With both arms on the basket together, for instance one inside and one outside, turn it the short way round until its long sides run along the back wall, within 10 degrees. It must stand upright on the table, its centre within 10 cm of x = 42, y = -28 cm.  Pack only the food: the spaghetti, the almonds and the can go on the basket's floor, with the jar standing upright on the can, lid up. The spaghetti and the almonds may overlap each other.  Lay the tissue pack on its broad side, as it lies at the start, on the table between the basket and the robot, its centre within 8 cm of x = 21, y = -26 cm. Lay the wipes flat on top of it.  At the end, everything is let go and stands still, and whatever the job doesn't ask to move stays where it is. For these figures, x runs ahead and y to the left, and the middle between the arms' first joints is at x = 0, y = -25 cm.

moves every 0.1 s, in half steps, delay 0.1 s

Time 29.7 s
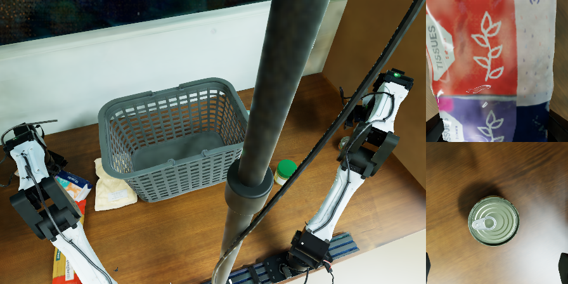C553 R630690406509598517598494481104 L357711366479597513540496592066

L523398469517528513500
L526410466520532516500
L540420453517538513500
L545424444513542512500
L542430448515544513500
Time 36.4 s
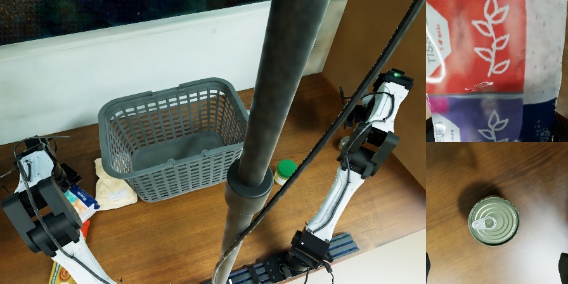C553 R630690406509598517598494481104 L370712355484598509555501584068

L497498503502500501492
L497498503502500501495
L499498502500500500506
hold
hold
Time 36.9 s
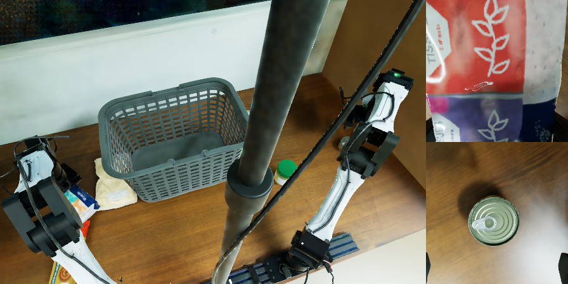C553 R630690406509598517598494481104 L370712355484598509555501584068

hold
hold
L500460500
L501422498
L508394488505514504500
L514384481510526507500
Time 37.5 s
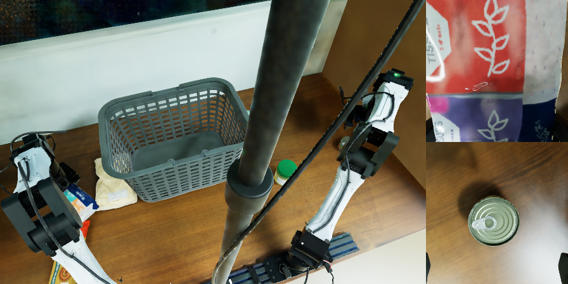C553 R630690406509598517598494481104 L371706354487599506555503583068

L531402457511540505500
L542414448515550506500
L551444431511556505500
L550468427510558503500
L549480423508560502500
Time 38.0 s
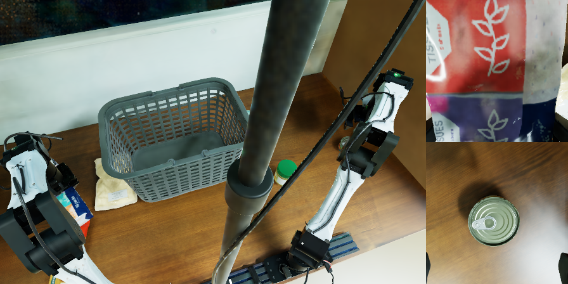C553 R630690406509598517598494481104 L379696343488599511576502565068

L549480424508560502500
L550474427510562503500
L552474427512562503500
L551476429512562503500
L553478430512562503500
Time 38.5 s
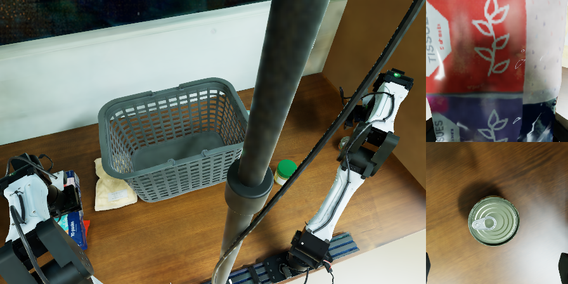C553 R630690406509598517598494481104 L389694327494599515593500536068

L555480431512562503500
L560484428510562503500
L562486430510562503500
L563490433510564503500
L564492437510564501500
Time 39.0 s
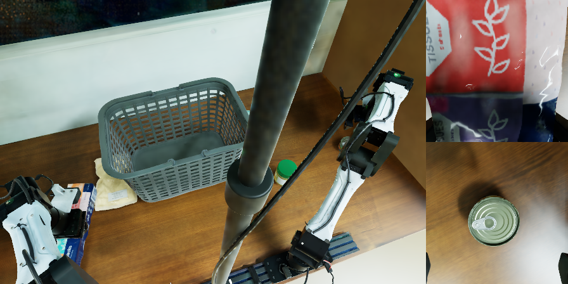C553 R630690406509598517598494481104 L398691313499598519600501501068

L565492441510564501500
L567492448510564501500
L568494453512564501500
L571494462512562501500
L576496468512562501500
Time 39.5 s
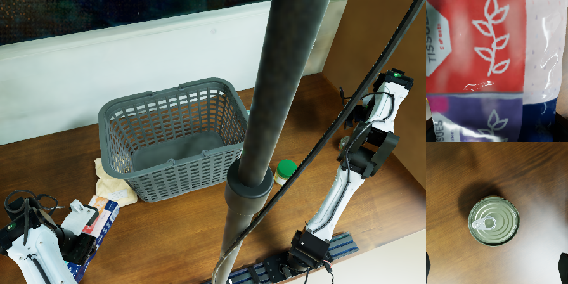C553 R630690406509598517598494481104 L410689301505598519594502465068

L582498482514560502500
L590502492514562502500
L597508511515558500500
L600512522513552498500
L584514520509538496500
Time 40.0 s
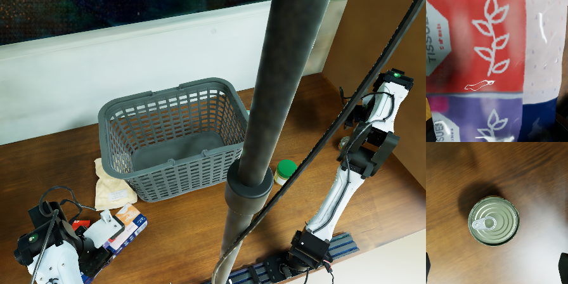C553 R630690406509598517598494481104 L425688301509597521573508432068

L579518523512526495500
L580522527511520497500
L586524527509520496500
L561520513505510495500
L559524506503504497500
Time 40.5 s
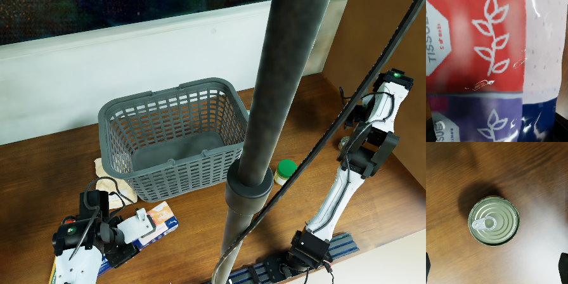C553 R630690406509598517598494481104 L441690308514596525555513417068

L567530507504506499500
L581534509505510497500
L556530499
L554534495499500498500
L560538492500502500500
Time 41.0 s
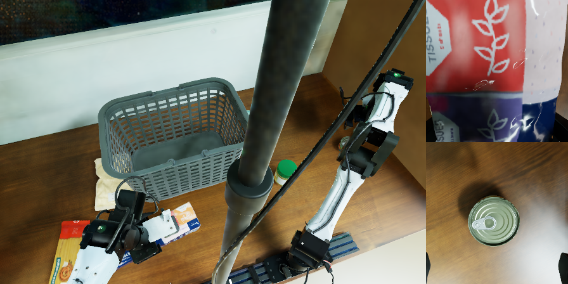C553 R630690406509598517598494481104 L454694311515595527547518413068

L575542492500506500500
L551536490
L549532495496498499500
L558532500494500498500
L574534504492504498500
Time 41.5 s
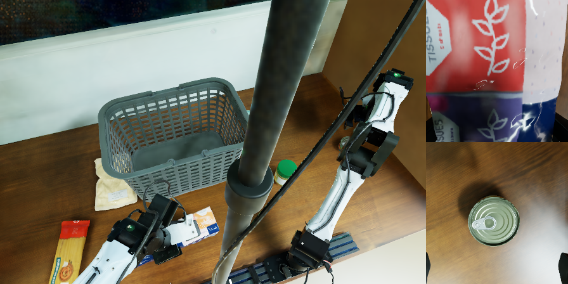C553 R630690406509598517598494481104 L468700311517595526539517410068

L551524502
L552508523496502493500
L563496543495504488500
L576494555492508485500
L564494537492510485500
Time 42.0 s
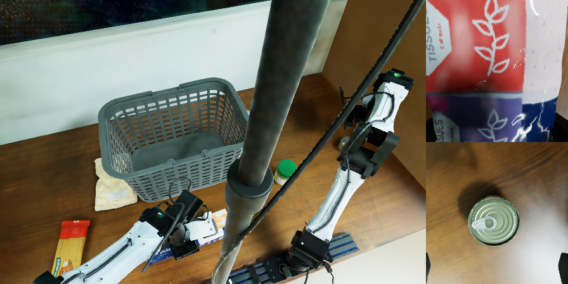C553 R630690406509598517598494481104 L479706316516597517537510407068

L554502530492510483500
L546508528492510483500
L544512527492512485500
L537508525494510486500
L531502523496508486500
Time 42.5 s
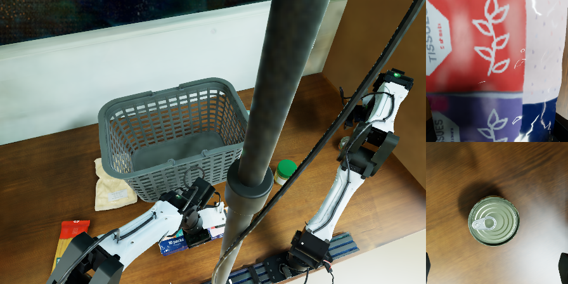C553 R630690406509598517598494481104 L487710321520598508533501405068

L524494519499506487500
L517496513501504488500
L514500510503504488500
L510504509503504490500
L505510504500502492500
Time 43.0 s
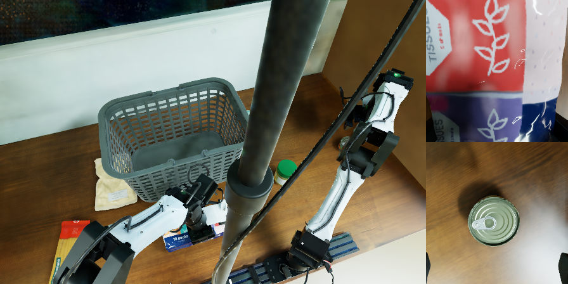C553 R630690406509598517598494481104 L489712324523597508531501405067

L502514499498502493500
L501514496498502493500
L498512491498502493500
L496508491497502495500
L495508488495502495500
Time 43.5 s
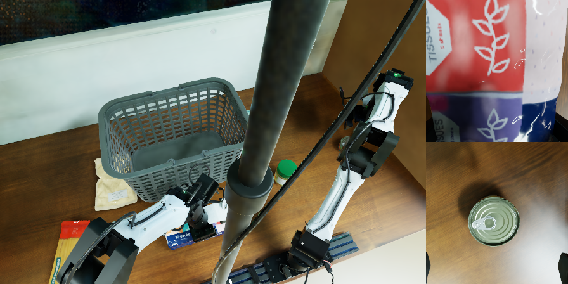C553 R630690406509598517598494481104 L490713325524597509531501405067

L495506488495502495500
L495506488495502495500
L497504489
L500500494
L500500494
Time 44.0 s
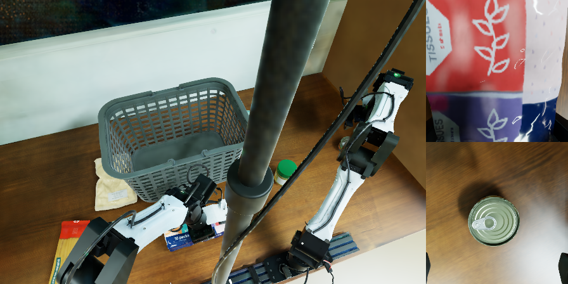C553 R630690406509598517598494481104 L490714324525596507531499405067

L500500494
L500500494
L499500496
hold
hold
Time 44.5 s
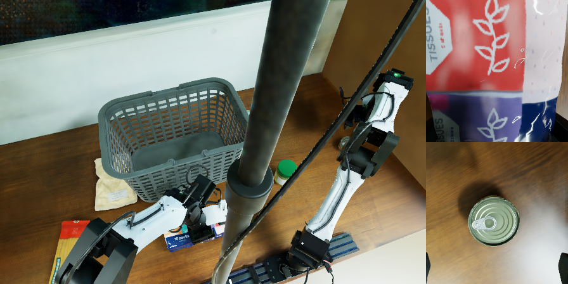C553 R630690406509598517598494481104 L490714324526596507530498405067

hold
L498500499501500502523
L498500499501500502523
L499498502502500501512
L501496504
L501496502
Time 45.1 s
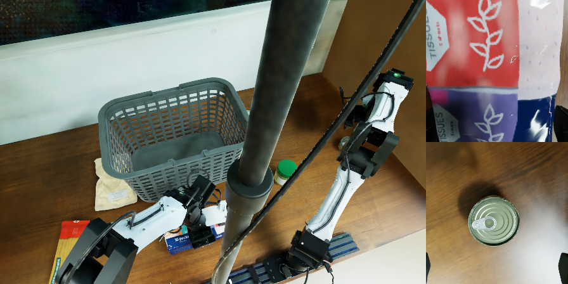C553 R630690406509598517598494481104 L489714323526596507530498405089

L501496504
L501496504
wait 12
L488456492504496501515
L474412482506490502515
L455398468518478503507
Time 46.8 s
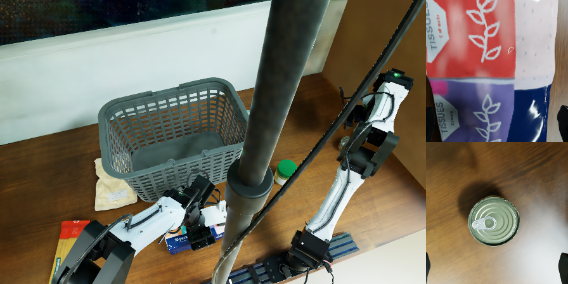C553 R630690406509598517598494481104 L486709320523597506531498405104

L444410463526466503500
L428446452523458509500
L419482441513456514500
L428500452506460514500
L427502456505460512500
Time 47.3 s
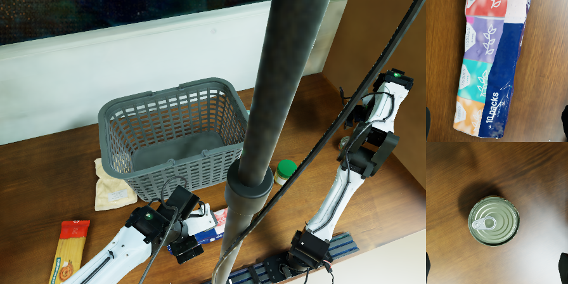C553 R630690406509598517598494481104 L476692312520594528548515414104

L423502457505458512500
L424502460505460512500
L420504469502460507500
L413510475499460504500
L407512476496460501500
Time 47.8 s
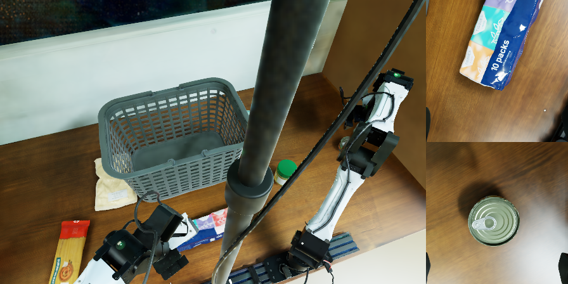C553 R630690406509598517598494481104 L461688305511592537566521428104

L406514479492464498500
L409518482489470495500
L418522483486478492500
L455524483486494492500
L462520481486498490500
